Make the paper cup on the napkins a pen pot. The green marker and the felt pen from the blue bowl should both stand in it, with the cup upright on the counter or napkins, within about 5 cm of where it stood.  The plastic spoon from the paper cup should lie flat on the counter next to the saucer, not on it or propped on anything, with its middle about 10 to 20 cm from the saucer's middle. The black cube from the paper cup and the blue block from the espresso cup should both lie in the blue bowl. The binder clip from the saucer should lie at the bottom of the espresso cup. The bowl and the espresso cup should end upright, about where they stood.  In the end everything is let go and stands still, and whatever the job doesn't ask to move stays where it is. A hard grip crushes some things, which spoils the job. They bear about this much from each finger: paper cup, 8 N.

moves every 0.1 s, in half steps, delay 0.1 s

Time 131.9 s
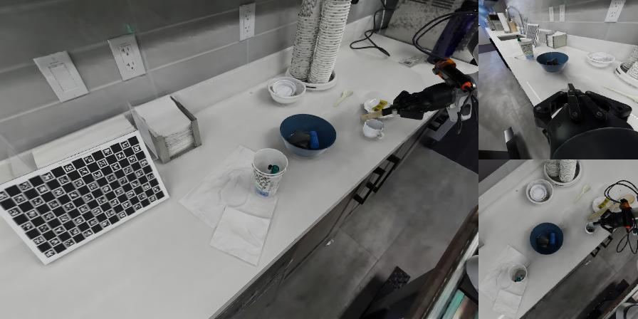C548 R615619413408539500501502600000e651504336

R500500500500500500500
R500500500
R499494503
R501494502
R501486502
R501478502
R503460501501500494514
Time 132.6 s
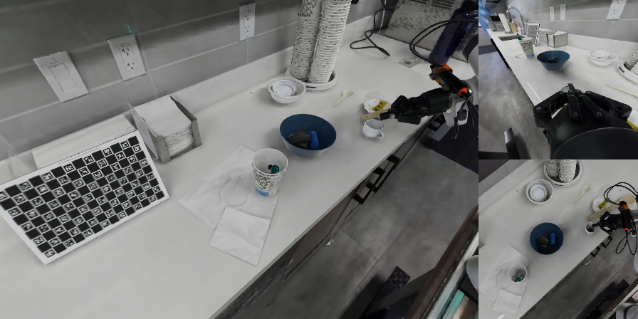C548 R614622412408538499500502600000e650505337

R506442501501500487508
R509424499501500476523
R511412498501502468514
R513406494502502460536
R514408488503502457526
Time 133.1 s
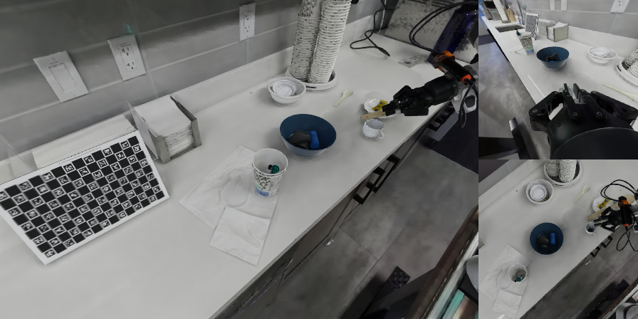C548 R617614415416554498499502600029e654500327

R517412482504504455539
R516420477504504455529
R513430477502504460540
R511440476503504465531
R507458478501504473522
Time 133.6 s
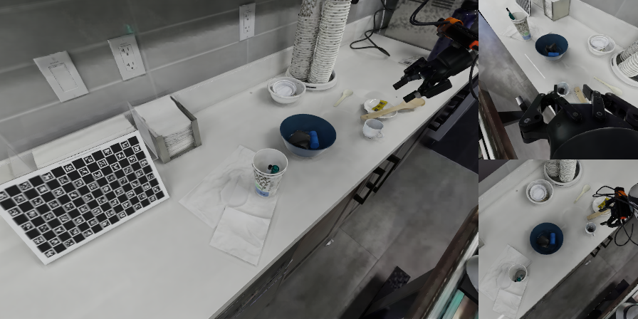C548 R621601415436577500499500600075e664494310

R506474480500504481512
R506488480498502489500
R507500481
R506504484
R506504484
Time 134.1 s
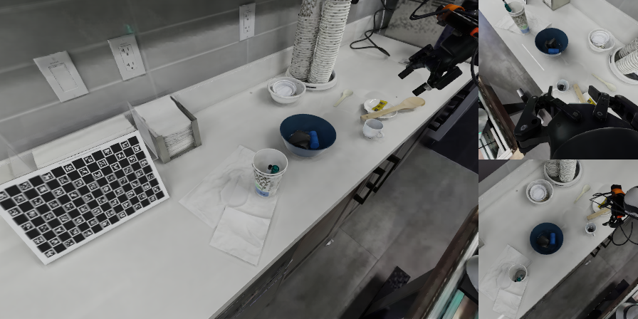C548 R621597414443582500499499600087e666494304

R505504485
R505504485
R504502488
R503498491
R503496493
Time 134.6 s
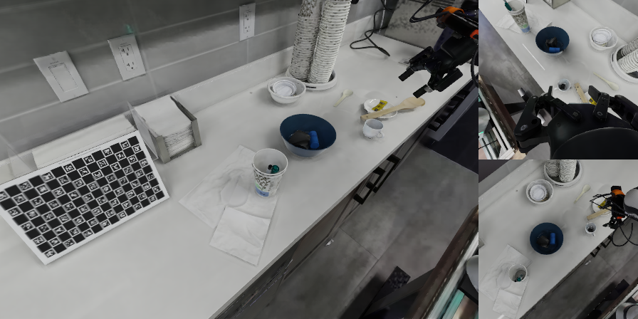C548 R621598413443582500500500600087e667494304

R501496497
hold
hold
hold
hold
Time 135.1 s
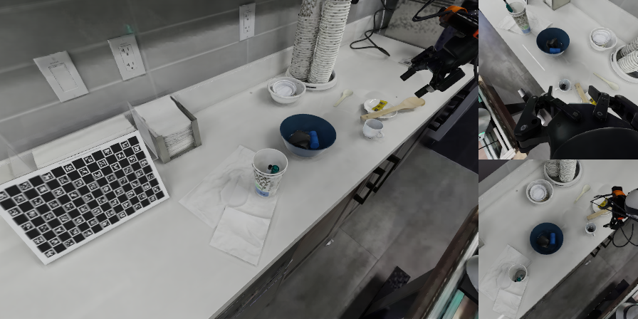C548 R622597412443582500500500600087e668494302

hold
hold
hold
hold
hold
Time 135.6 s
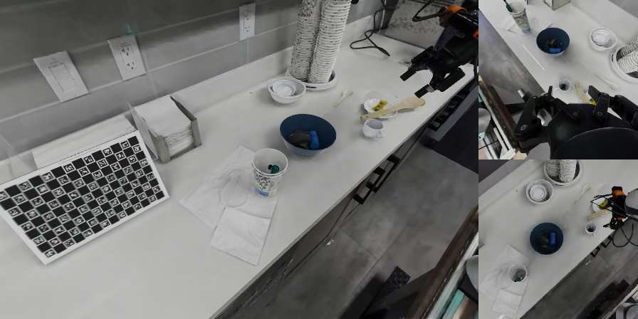C548 R622597412443582500500500600087e668494302

hold
hold
hold
hold
hold
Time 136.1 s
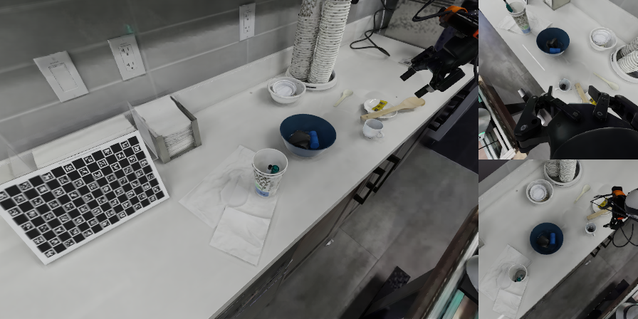C548 R622597412443582500500500600087e668494302

done
